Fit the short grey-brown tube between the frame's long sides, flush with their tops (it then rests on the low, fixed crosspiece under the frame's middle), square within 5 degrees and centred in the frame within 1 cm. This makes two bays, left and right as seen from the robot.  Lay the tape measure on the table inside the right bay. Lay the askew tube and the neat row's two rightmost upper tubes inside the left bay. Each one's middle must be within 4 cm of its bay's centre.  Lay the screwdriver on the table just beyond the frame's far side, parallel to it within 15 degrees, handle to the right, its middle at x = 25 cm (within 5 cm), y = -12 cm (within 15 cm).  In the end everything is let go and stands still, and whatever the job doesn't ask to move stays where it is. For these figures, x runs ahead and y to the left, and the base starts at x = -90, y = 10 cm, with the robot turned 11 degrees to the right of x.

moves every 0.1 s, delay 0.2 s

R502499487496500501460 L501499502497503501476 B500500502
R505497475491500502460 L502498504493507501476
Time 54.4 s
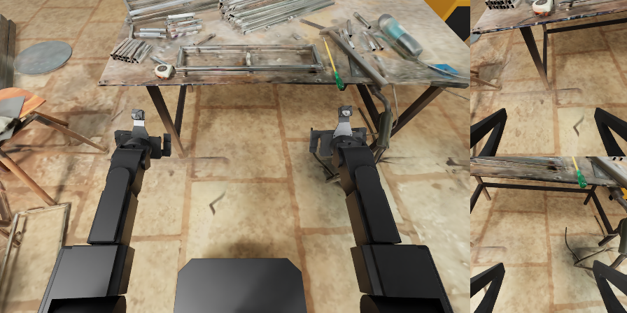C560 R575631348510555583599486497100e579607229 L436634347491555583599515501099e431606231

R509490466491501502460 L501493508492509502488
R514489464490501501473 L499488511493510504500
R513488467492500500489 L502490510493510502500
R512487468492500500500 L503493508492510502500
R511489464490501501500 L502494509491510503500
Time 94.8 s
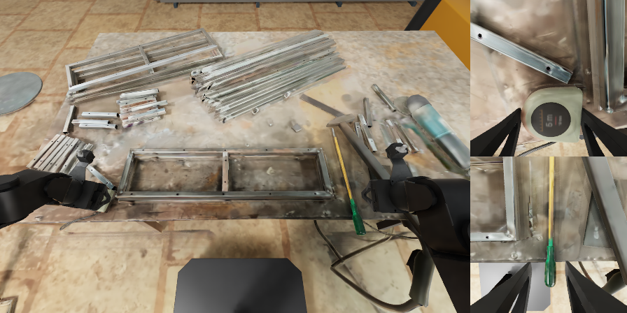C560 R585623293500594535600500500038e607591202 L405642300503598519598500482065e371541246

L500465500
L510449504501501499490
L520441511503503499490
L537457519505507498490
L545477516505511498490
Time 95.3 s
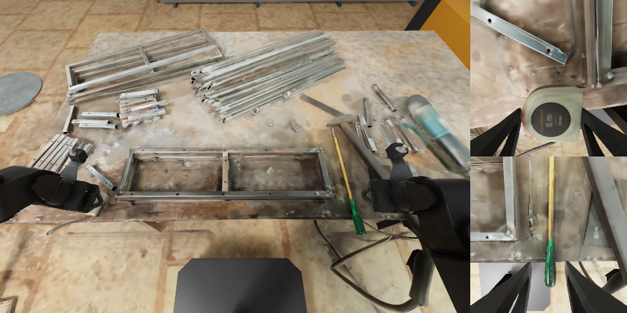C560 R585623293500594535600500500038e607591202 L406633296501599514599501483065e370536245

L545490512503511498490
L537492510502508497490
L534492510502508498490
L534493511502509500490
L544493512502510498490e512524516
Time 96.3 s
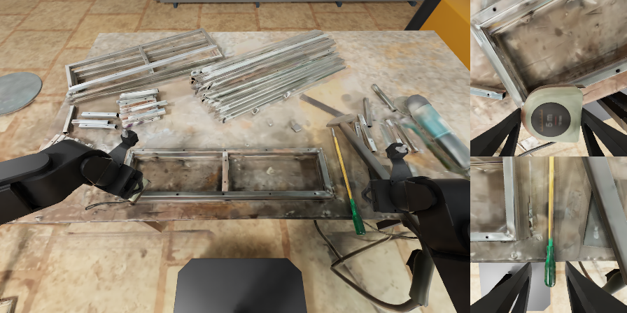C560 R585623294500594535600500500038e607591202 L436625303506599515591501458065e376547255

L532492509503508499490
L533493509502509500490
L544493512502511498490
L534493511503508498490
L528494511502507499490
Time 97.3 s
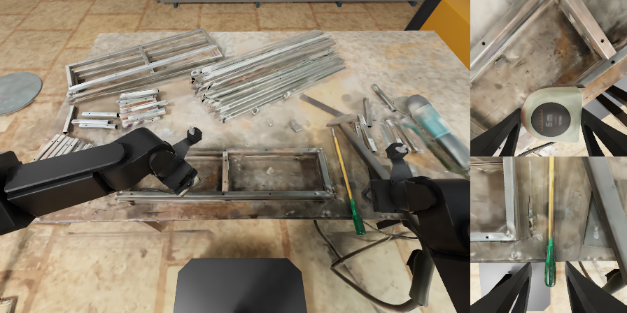C560 R585623293500594535600500500038e607591202 L469625307513598512574499433065e393561273

L538495514502509500490
L530494511502507499490
L528494512503507499490
L528495512502508501490e523493526
L537495514502509500490e531492532
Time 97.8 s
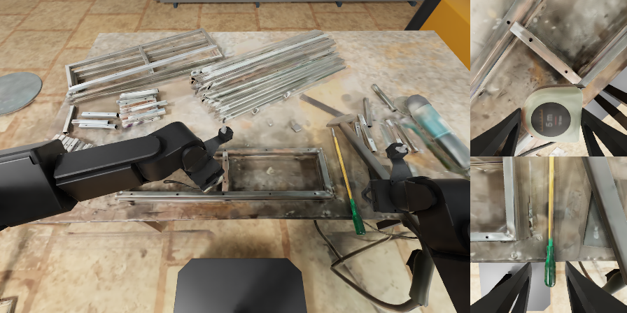C560 R585623293500594535600500500038e607591202 L484625309515598510565498424065e404565282

L531492511502508499490
L527495510502507500490
L529497510501508501490
L538495513502509500490
L531492511502506499490
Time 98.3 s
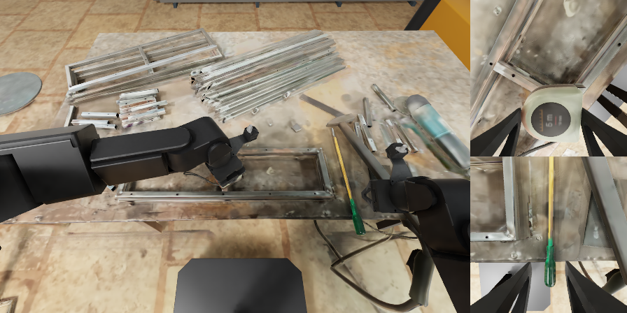C560 R585623294500594535600500500038e607591202 L498625311515598509554499416065e415564291

L527495510501506500490e526486521
L529497511501508500490e529484522
L536494516503510501490
L530492511502506500490
L527495510501506500490
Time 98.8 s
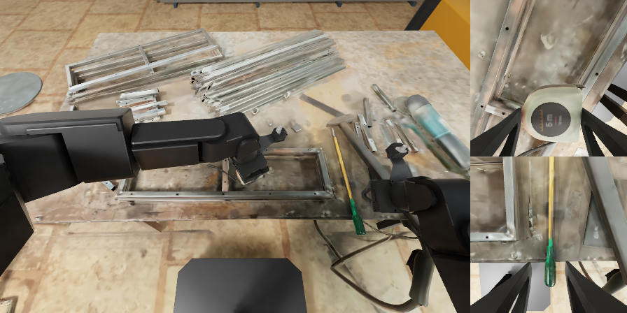C560 R585623293500594535600500500038e607591202 L513625314517598506541499409065e430562299

L529497511501508500490
L536496515502508501490
L530493512502506500490e531485513
L521507511502503500490
L511519511502503501490
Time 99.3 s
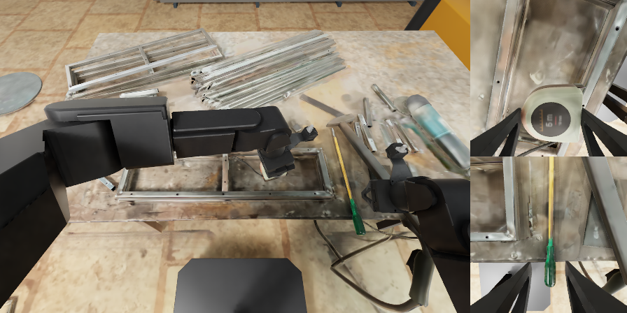C560 R585623293500594535600500500038e607591202 L530625315518598504528498404065e445560304

L508526510
L510518506
L506516502
L502513503
L499512503
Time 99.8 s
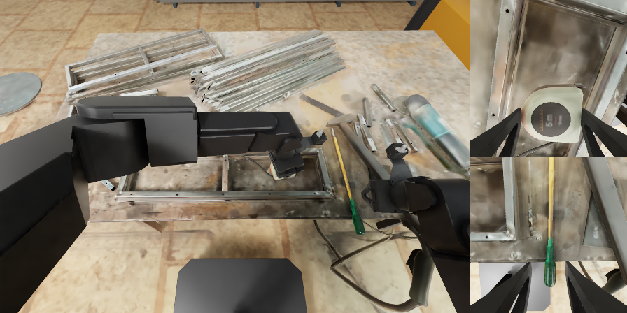C560 R585623293500594535600500500038e607591202 L536633318518598504525499403065e454560305

L500510502
L502507501
L502505502
L501505502
L501506502
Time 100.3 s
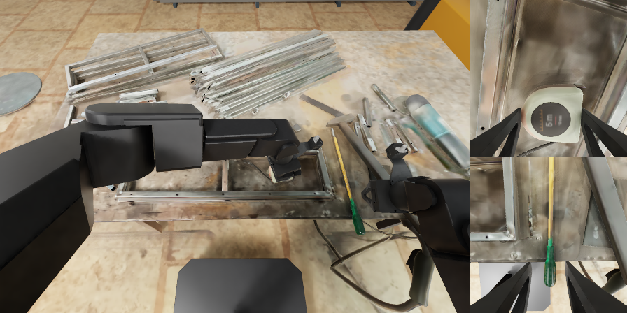C560 R585623293500594535600500500038e607591202 L536639319518598504525499403065e456563304

L501506501
L502502501
L502499501
L502498501
L502498501
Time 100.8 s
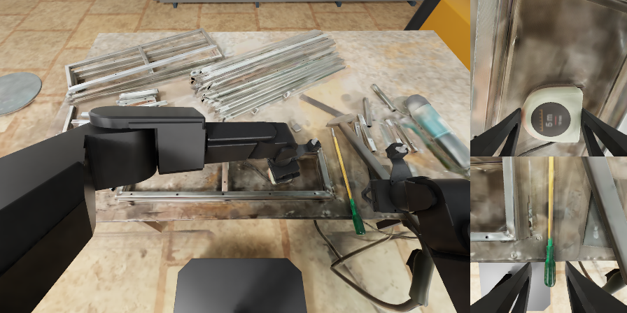C560 R585623293500594535600500500038e607591202 L536642319518598504525500403065e457564303

L502498501
L502498501
L501498501
L501499501
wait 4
L500499500500501500514
L500500500500501500512
L500500500500500500511
hold
hold
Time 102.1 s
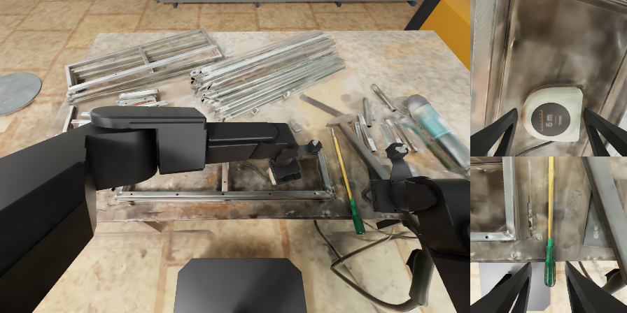C560 R585623293500594535600500500038e607591202 L536642319518598504524500403075e457563303

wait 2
L499483500
L499466500
L489463501501503498500
L473471505501503498500
L459481504500502501500
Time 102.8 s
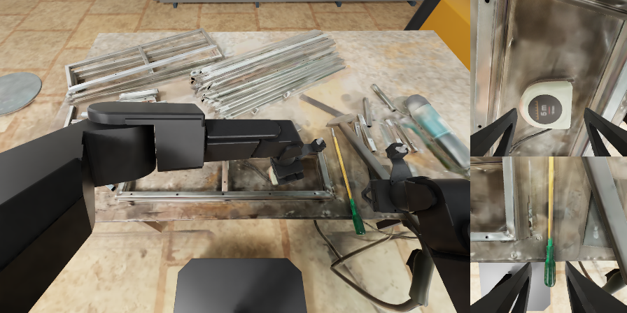C560 R585623293500594535600500500038e607591202 L536636317517599504523500403075e455562304

L474488502
L479490501500504499500e475495498
L473493498499506499500
L459495502500505500500
L465497506
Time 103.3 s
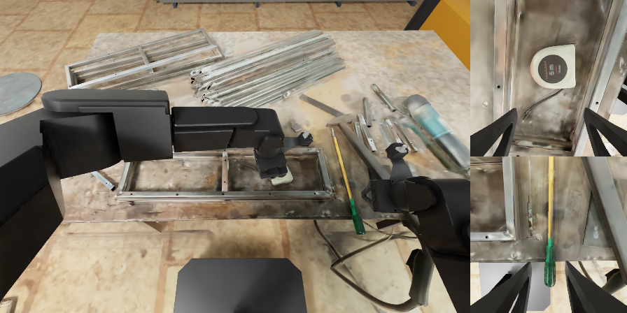C560 R585623293500594535600500500038e607591202 L524629317516599503515500401075e443557305

L470494505501503501500
L469494500501506501500
L459496501501506502500
L465499503501503502500
L469498502501503501500e475494492
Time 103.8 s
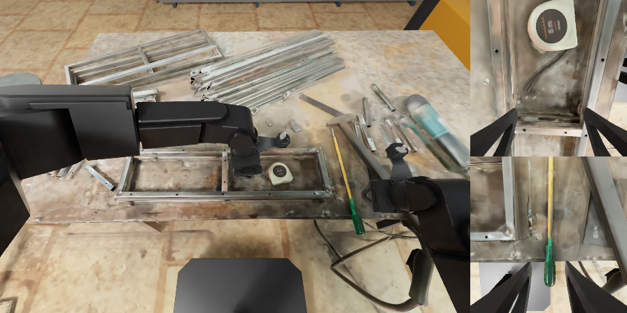C560 R585623293500594535600500500038e607591202 L509628317516599502506501400075e430553304

L468497499500506501500
L459497500500506501500
L466497505501502502500
L469495504501503502500
L468496499501506501500
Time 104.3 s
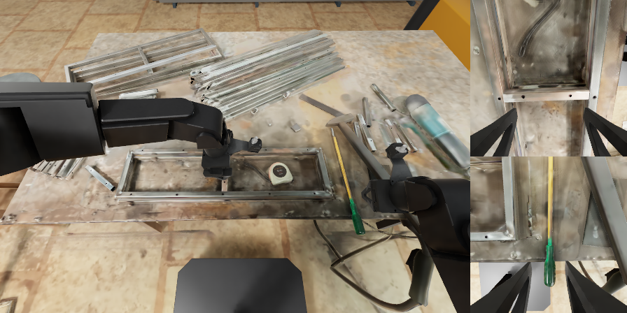C560 R585623293500594535600500500038e607591202 L492628318513599501497501400075e417549300

L458497500501506502500e471489486
L464498502
L470497502500502501500
L470495501501505500500
L459495503502504501500
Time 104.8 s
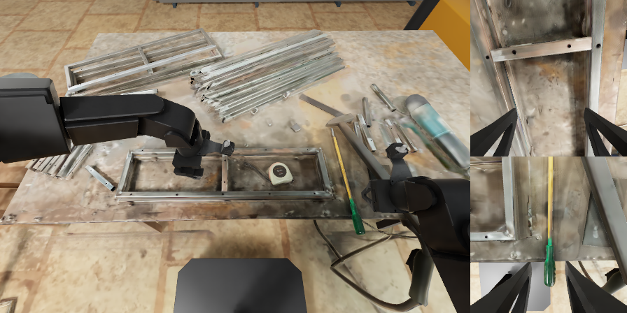C560 R585623294500594535600500500038e607591202 L477628317510599500487501401075e407544296

L465495504501502501500
L469496501500503501500
L467497501501505502500
L457497502501504503500
L465497502
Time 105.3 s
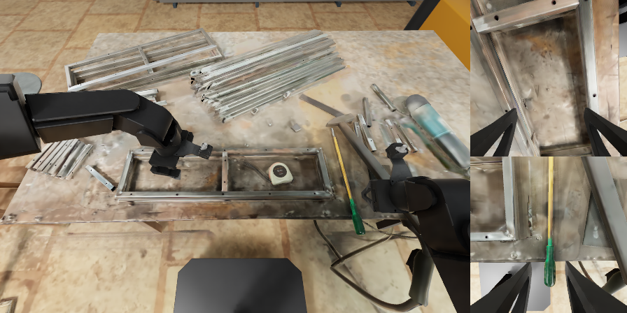C560 R585623293500594535600500500038e607591202 L465627317511599500476502403075e400540292

L468497502500502502500
L464497502501505501500
L455497503501504502500e480492481
L462498503e484495483
L469496505501500501500
